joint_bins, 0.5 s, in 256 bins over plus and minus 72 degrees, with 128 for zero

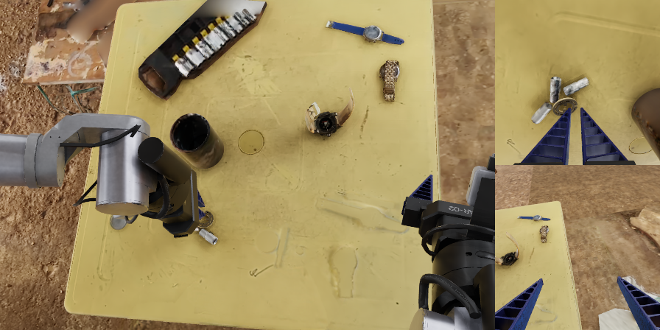R joints 2 -8 2 -120 -14 56 -95, 440 -203 166, 80 16 -57, 18 -98 -2, 103. L joints -43 55 -70 -102 52 63 -93, 282 200 24, 1 0 -100, 87 50 0, 15. Camera 209 -135 857, 20 32 -93, 40 -89 -22

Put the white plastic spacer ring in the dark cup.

128 128 128 128 128 128 128 255 129 126 127 131 127 126 129 34
